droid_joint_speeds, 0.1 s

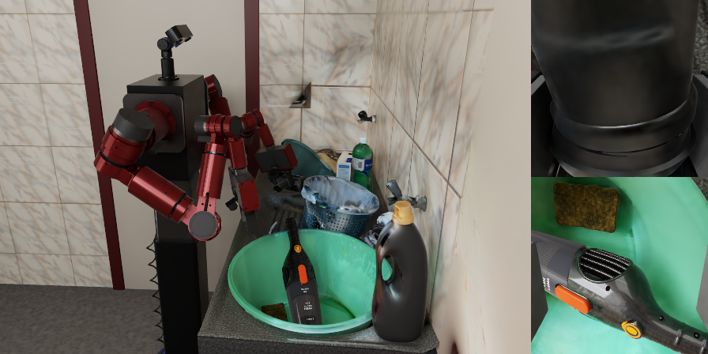R joints 148 -84 64 115 55 -149 43, 327 -382 249, 14 3 -99, -36 93 -2, 54. L joints -113 -124 156 -86 15 119 55, 404 78 193, 37 4 -93, -82 47 -31, 45. Camera 490 -1494 791, -10 93 -34, 99 10 0

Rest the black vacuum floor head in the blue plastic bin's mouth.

[0.00, 0.00, 0.00, 0.00, 0.00, 0.00, 0.00, 0.30, -0.25, -0.06, -0.03, -0.69, 0.08, 0.43, 0.11, 1.00]
